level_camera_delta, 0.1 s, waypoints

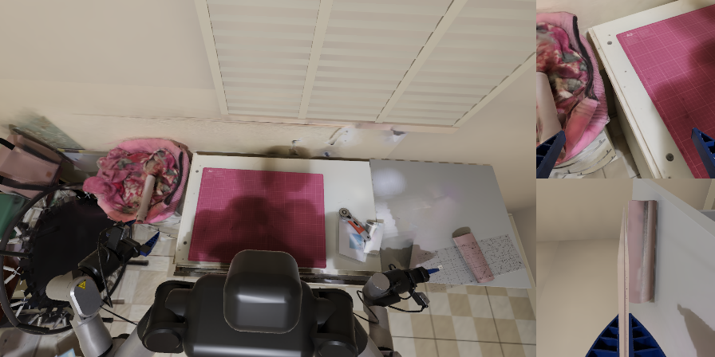R 691 1101 84, 96 15 22, -15 99 -3, 4. L -436 948 211, 35 59 73, 91 -1 -42, 102. Camera 1178, 1 92 40, 100 -1 0

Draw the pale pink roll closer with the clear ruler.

R478502494499502500496 L500500500500500500501
